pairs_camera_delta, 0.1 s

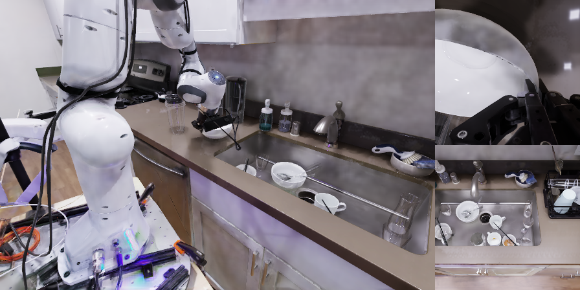R -77 -77 1046, -22 49 85, -85 33 -41, 6. Camera 469, -1 -89 -46

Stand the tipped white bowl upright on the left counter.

position x=+13 y=-13 z=+23 rotation rx=+2.2 ry=+1.4 rz=+1.7 grip=-6
